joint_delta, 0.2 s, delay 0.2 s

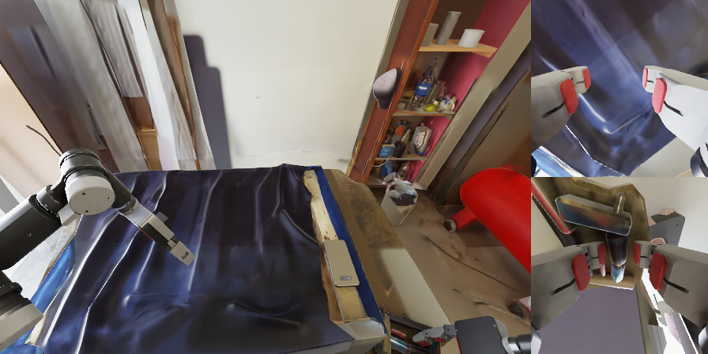R joints -88 62 -82 48 60 -65 -112, 259 -530 28, 14 40 -91, -94 34 1, 58. L joints -131 -81 137 -94 -35 102 -16, 482 280 315, 17 -14 -98, -62 -79 1, 106. Torso joints 412. Base. Camera 75 1 986, 75 -1 -66, -1 -100 1

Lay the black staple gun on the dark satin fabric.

R507502495486501507494500 L500500500500500500500501 B500500500
